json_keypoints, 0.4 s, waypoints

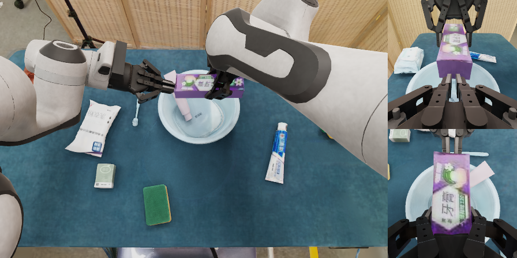R 586 -67 206, -1 42 -91, 100 2 -1, 50. L 586 49 196, 1 -91 -41, -100 -2 1, 8. Camera 215 -31 826, 37 1 -93, 2 -100 0
{"right": {"points": [588.2, -117.4, 314.6, 551.7, -67.7, 205.9, 621.3, -66.4, 205.5]}, "left": {"points": [583.9, 158.5, 245.4, 571.6, 48.9, 196.0, 599.7, 49.5, 195.7]}}

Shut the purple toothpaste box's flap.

{"right": {"points": [590.5, -154.6, 304.6, 573.7, -103.1, 195.7, 613.7, -105.5, 195.7]}, "left": {"points": [580.3, 183.2, 245.7, 549.9, 74.7, 193.1, 615.7, 76.0, 193.4]}}
